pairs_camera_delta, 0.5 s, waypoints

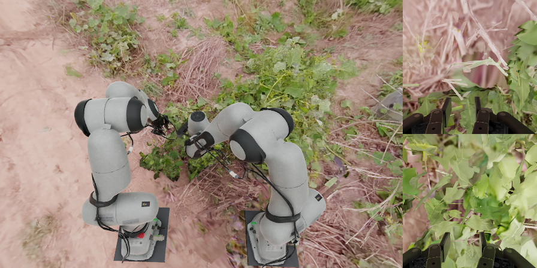R -41 84 1319, -7 47 88, 62 -67 41, 46. L -220 -15 1368, 31 52 79, 51 -79 32, 37. Camera 1277, 2 -50 -87

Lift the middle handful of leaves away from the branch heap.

R: position x=-3 y=+10 z=+25 rotation rx=+0.2 ry=+0.7 rz=-0.2 grip=-1 | L: position x=+3 y=+1 z=+25 rotation rx=+0.4 ry=+0.6 rz=-0.7 grip=+1
